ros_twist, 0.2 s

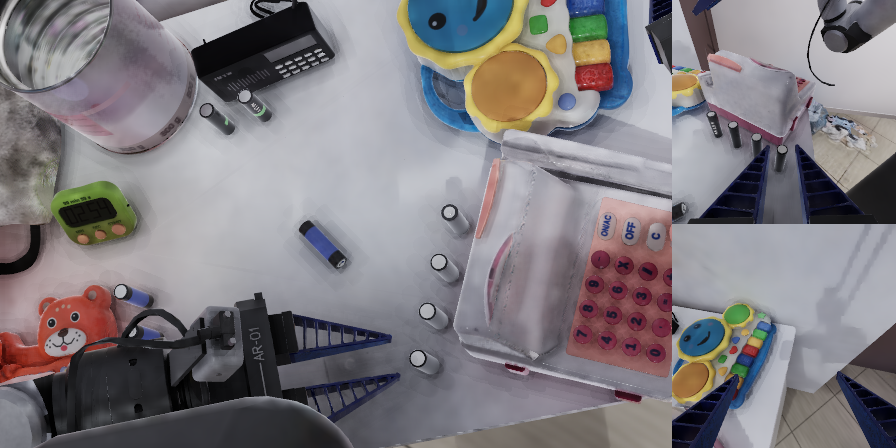R 436 -326 152, 78 20 -59, 25 -97 0, 103. L 224 -20 76, 3 -96 -29, -99 -7 12, 29. Camera 93 -200 835, 30 24 -92, -16 -94 -30

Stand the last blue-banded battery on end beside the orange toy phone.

right_twist: {linear: {x: 0.000, y: 0.000, z: 0.000}, angular: {x: 0.00, y: 0.00, z: 0.00}}
right_gripper: {position: 0.103}
left_twist: {linear: {x: 0.039, y: 0.023, z: 0.041}, angular: {x: -0.32, y: 0.47, z: 0.42}}
left_gripper: {position: 0.030}
